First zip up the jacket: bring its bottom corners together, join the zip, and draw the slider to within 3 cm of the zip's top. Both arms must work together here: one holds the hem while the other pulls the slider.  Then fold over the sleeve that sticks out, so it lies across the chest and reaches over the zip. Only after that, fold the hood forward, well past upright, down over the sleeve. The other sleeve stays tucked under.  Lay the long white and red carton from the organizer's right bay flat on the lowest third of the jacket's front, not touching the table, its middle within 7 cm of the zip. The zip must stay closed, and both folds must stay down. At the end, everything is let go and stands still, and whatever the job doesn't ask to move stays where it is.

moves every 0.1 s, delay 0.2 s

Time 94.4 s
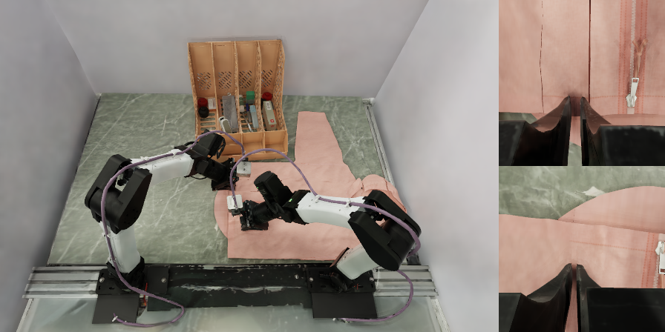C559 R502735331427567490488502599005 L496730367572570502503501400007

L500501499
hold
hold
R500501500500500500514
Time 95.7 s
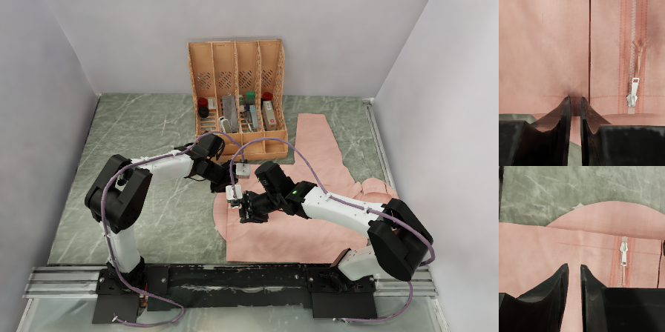C559 R501722334426566494490498599012 L496731365571570500502498400007

R503505527514508507513 L501500507
R501507529515508508500 L501500507
R498504526515506508500 L501500507
R495499518512503507500 L501500507
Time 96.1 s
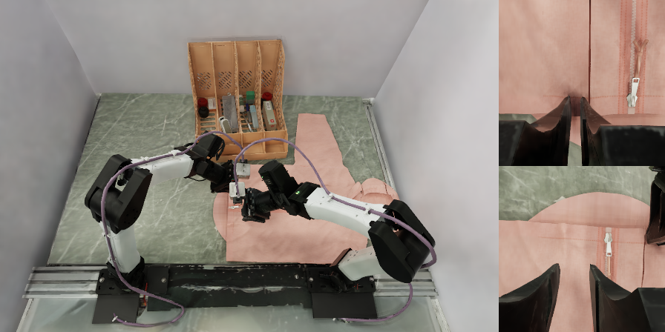C559 R503723338425566501496493600030 L496731365571570500502498400007

R495500514510502506500 L501500506
R496503511508502505500 L501500506
R498507509506502504500 L501501504
R499509507505501503500 L500501503
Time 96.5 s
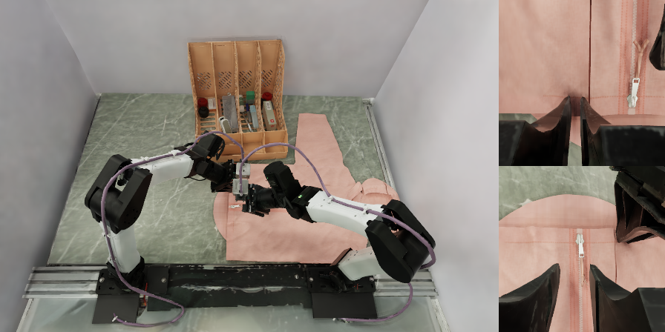C559 R503723347422560517504478598030 L496731365572570500502499400007

R499507506504501503500 L500500503
R499505506504500503500 L500499502
R499506505504500503500
R499506503504500503500
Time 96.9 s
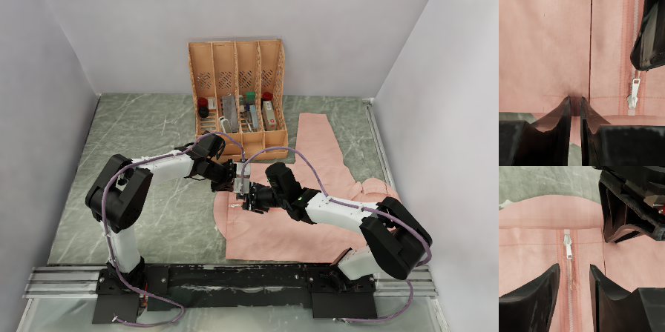C559 R503724351421557523508473596030 L496731366572570502502500400007

R499507499
R499505496
R498504495
R499505494
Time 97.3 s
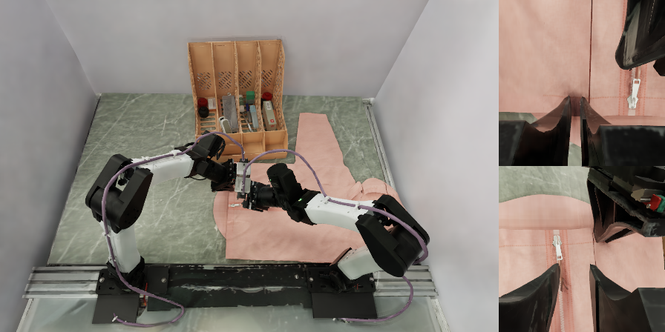C559 R503725353420554527511469594030 L496731366571570502503500400007

R499506493
R500506493498498500500
R499504494498498500500
R498501495
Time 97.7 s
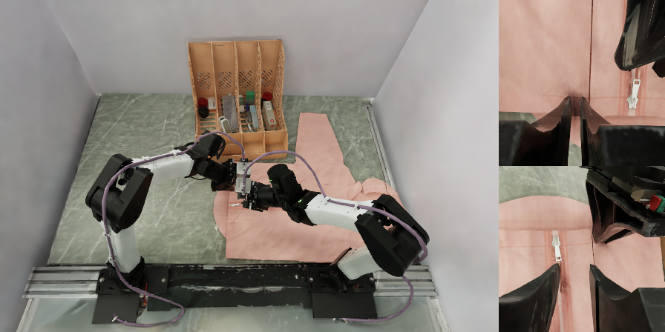C559 R503725353420553528511468594030 L496731367571570502503500400007

R497500496
R498500497
R499500498
hold
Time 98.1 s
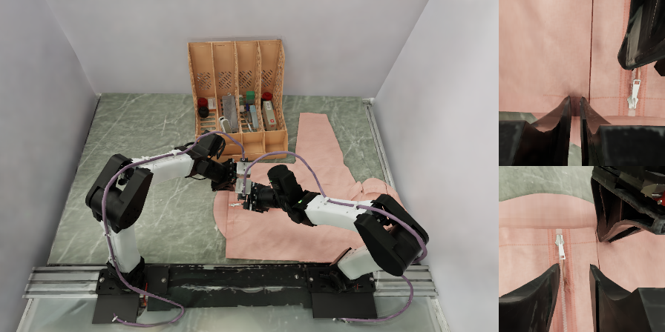C559 R503726353420553527511469594030 L496731367571570502503500400007

hold
hold
R499505499
R498509498
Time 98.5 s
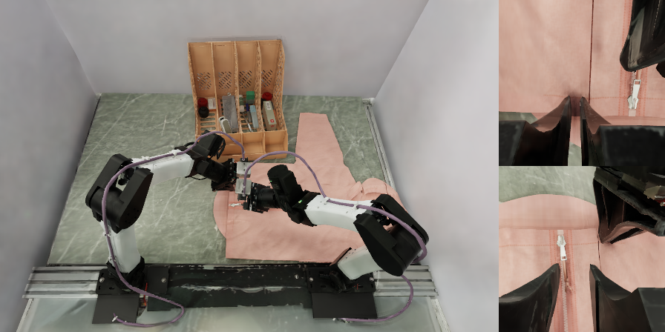C559 R503726352419553526510469595030 L496731367571570502503500400007

R498513497
R498510497
R498506500501502500500
R497503501501503501500
R497505502501504501500
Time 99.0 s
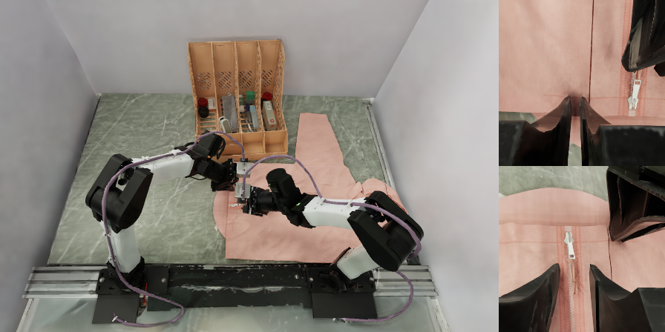C559 R502730351420554524509470595030 L496731366571570502503500400007

R499509501500504500500
R499508502500504500500
R500504503501504500500
R500500504501504501500
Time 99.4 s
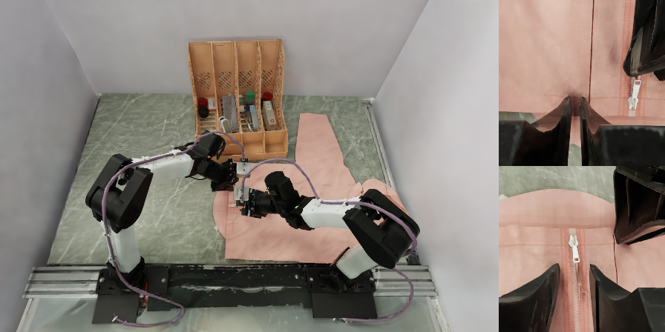C559 R501732350419554524509470595030 L496731366571570502503500400007

R500498505501504501500
R501499504500504500500
R501499504500503500470
R501500503500503500470
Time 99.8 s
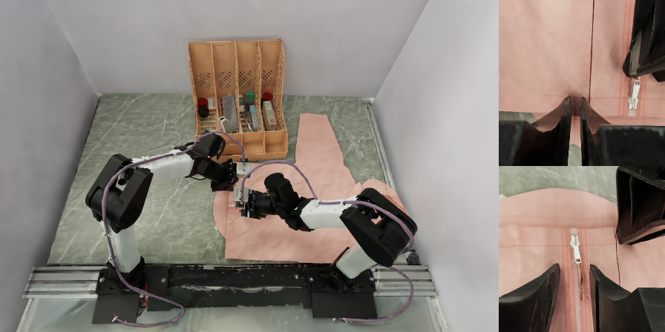C559 R501732350419553526510469595030 L496731366571570502503500400007

R500500502500502500481
R500500502500501500482
R500500502501501500482
R501500502501500500482
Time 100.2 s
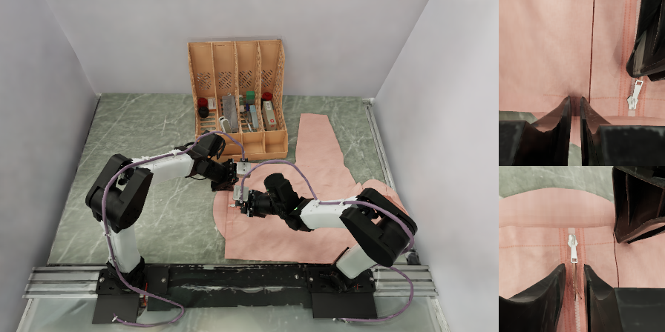C559 R501732350420553527511470595018 L496731366571570502503500400007

hold
hold
hold
hold
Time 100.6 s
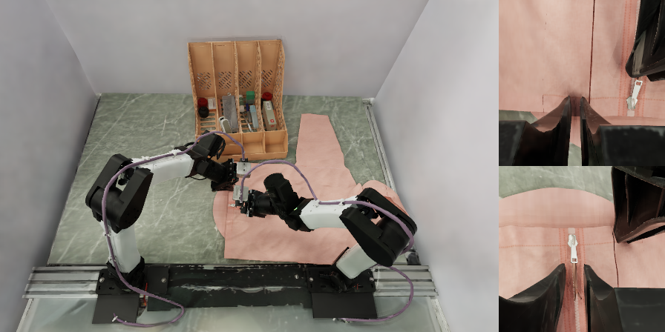C559 R501732350420553527512470595018 L496731366571570502503500400007

R510498500 L500500499500499499494
R520496500
R534497500496501498490
R545496500492503495490 L499500498500498500494
R548498499488503493490 L497501496
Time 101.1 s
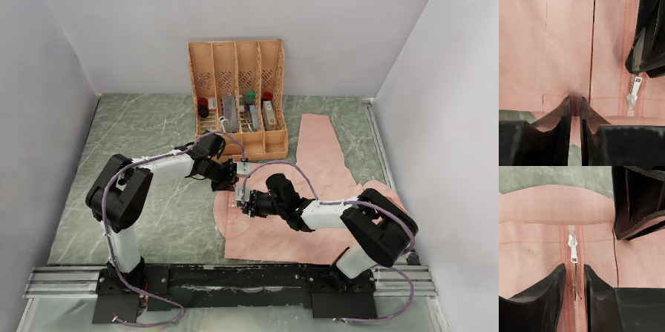C559 R502733350420553527512469594018 L496731366571570502503500400007

R552503497486503491490 L496502493498498501494
R554505496484504490490 L494503492497498502494
R552504497485503490490 L494504492497498502494
R550500497485503490490 L494504492497498502494
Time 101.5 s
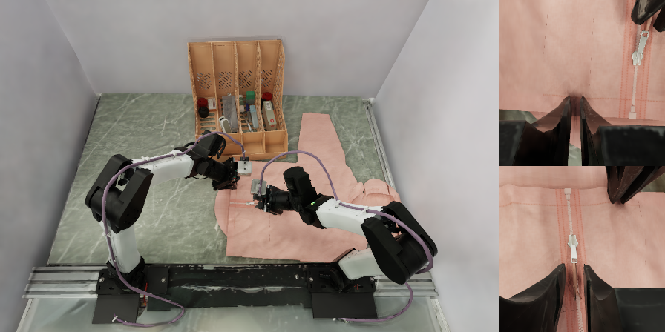C559 R516731351422557525515478596018 L497730368573568504504502400007

R550498497486502490490 L494504491497498503494
R548496497486502491490 L493503491497499503494
R550495498488502491490 L493503492498499503494
R550495498490501491490 L493504493498499503494
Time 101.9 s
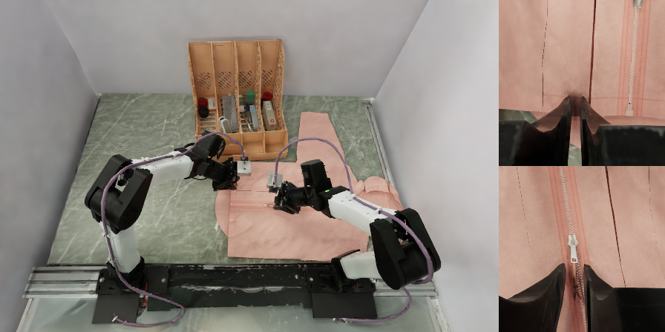C559 R529732351427565520519490598018 L497731367573568505505501400007

R549496499491501491490 L495505493498499502494
R549496500494500491490 L497505494
R550495502496500491490 L497504496
R549494503499500492490 L499501498
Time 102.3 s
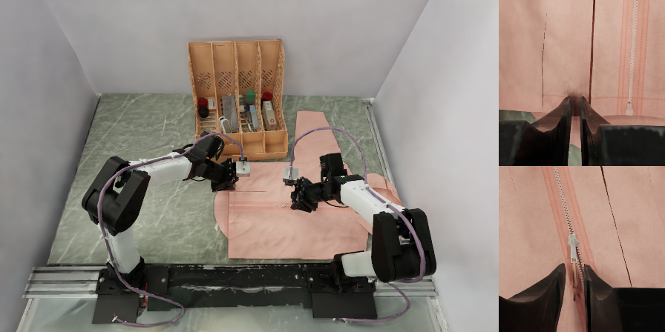C559 R545732352433573515524502597018 L496730366572569506508501400007

R550494504500500492490 L499500499500499500494
R551494505500500491490 L500500498
R549494505500499491490
R549494506500499491490
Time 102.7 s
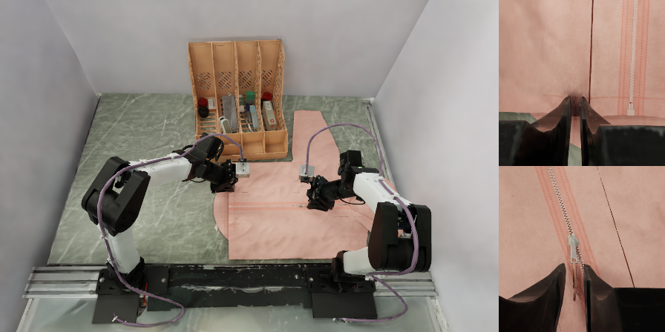C559 R559732352438577515529505596018 L495731365572569506509499400007

R550494505501499491490 L501500501501499500494
R548494505501499492490 L501500500
R546493505501499492490
R540493504500498493490 L500501499
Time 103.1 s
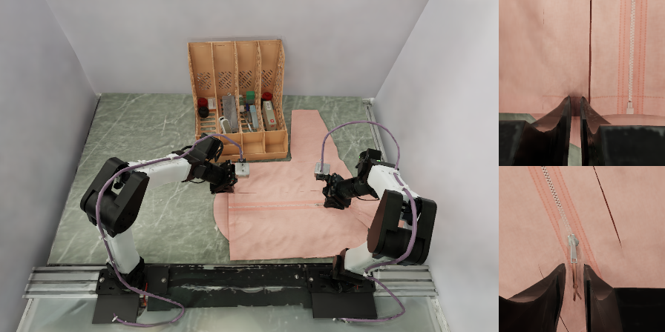C559 R573732354444581516533505594018 L495731365572570506509499400007

R534493504500498494490
R529493503500498495490 L500501500501499500494
R523493502501498496490
R519493502501498497490
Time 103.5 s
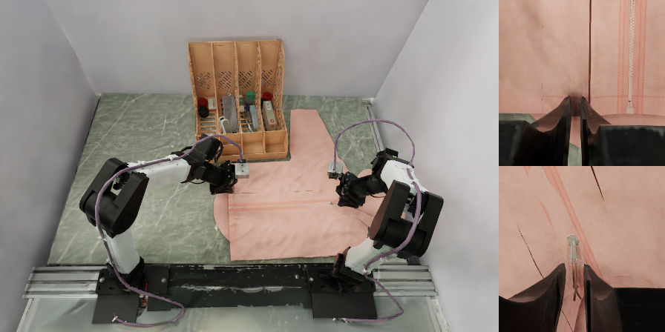C559 R584732355448584516534504594018 L495731365572569507510499401007

R516493501
R515493501
R515493501
R514493501
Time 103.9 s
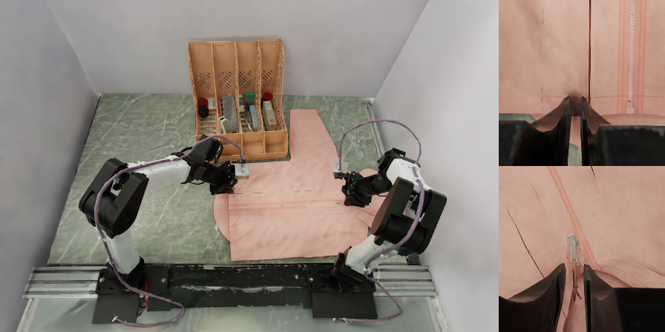C559 R589732356450585516534502594018 L495731364572569507510499401007

R514493501
R512493500
R509494500
R506494500
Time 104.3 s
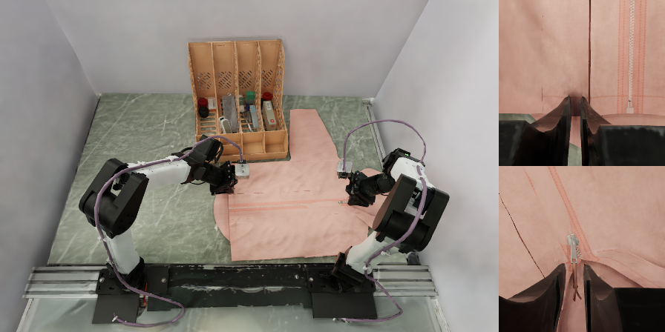C559 R592732356450585516534502594018 L495731364572569507510499401007

R504493500
R504493500
R504493500
R504494499
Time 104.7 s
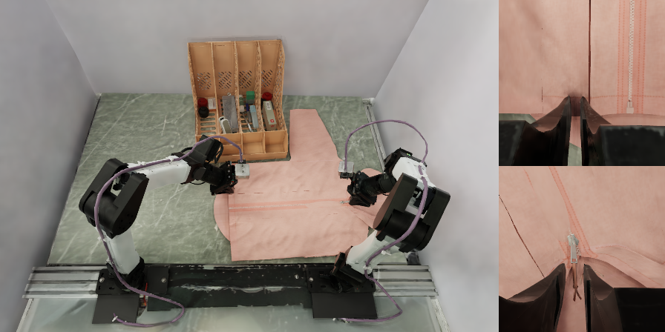C559 R593732356451585516533501594018 L495731364572569507510499401007

R502496498
R500498497
R499500498
hold
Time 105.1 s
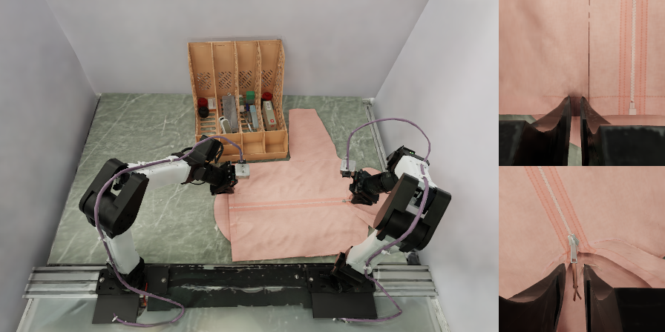C559 R594731357451586516533501595018 L495731364572569507510499401007

hold
R499500499499500501514
R499500499499500501507
R499500499499500501506
R497500498
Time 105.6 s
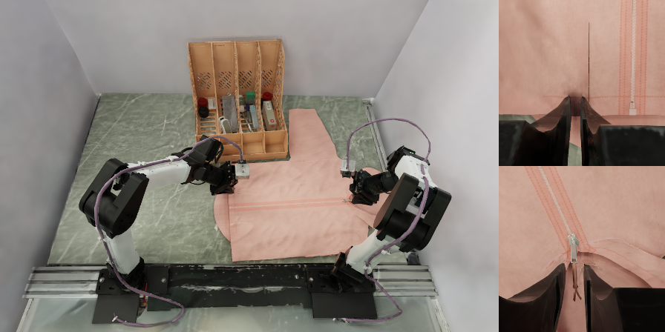C559 R595731357451586516532500595023 L495731364572569507510499401007

R495500498
R495500498
R495500498
R495486498
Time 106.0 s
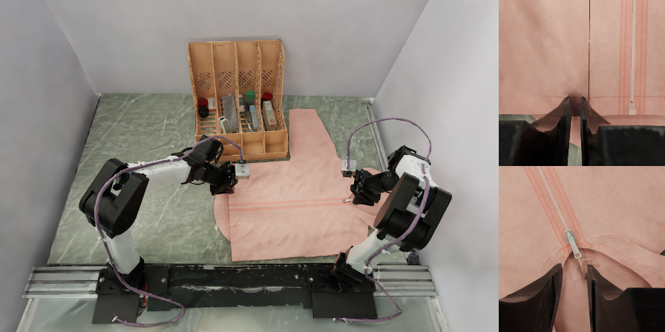C559 R596731357452586516533500595025 L495731364571570507511499401007

R495472498
R496461501
R496456503
R493465511498506505540
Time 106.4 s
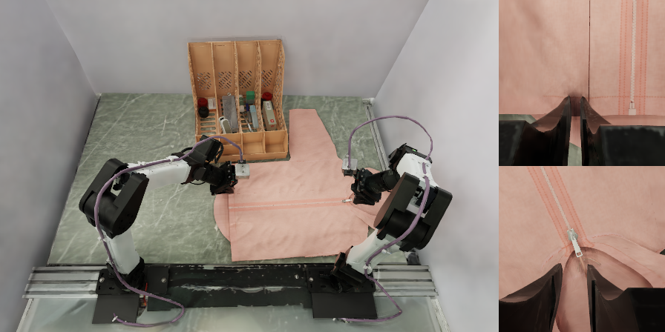C559 R595729357451586515532502595025 L495731364571570507511500401007

R490475518493513510540
R488486527490519515529
R487496533487522518500
R486500536486524519500
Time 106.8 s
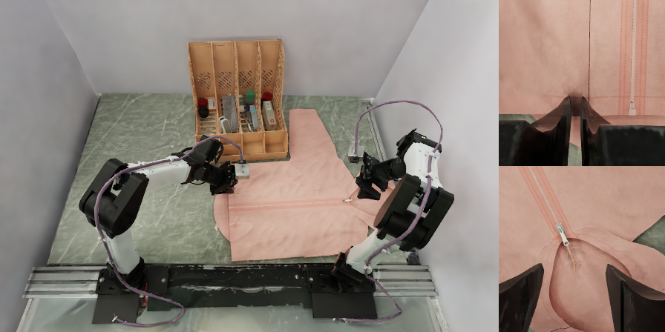C559 R597718362451585517537502593064 L495731364571570507511500401007

R486498538486525519500
R486495540487526519500
R486494541487526519500
R486495541487526519500
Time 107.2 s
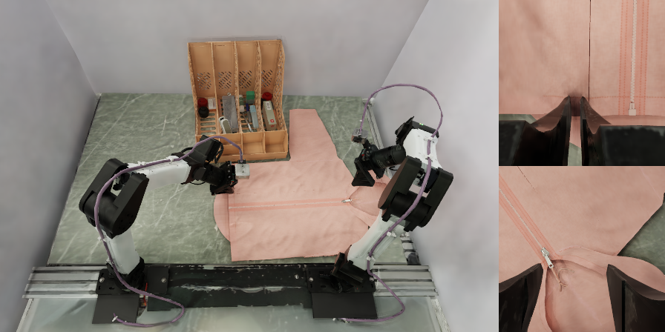C559 R596719371443581517551518584064 L495731364571570507511500401007

R487495543488526519500
R487495544488526519500
R488494546489526518500
R489494548489525518500
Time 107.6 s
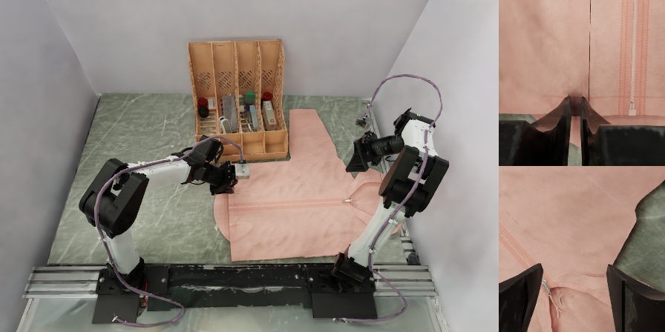C559 R594720384436573522566539564064 L495731364571570507511500401007

R488493548489525518500
R489493549490525519500
R489494548490525519500
R490493549490525519500
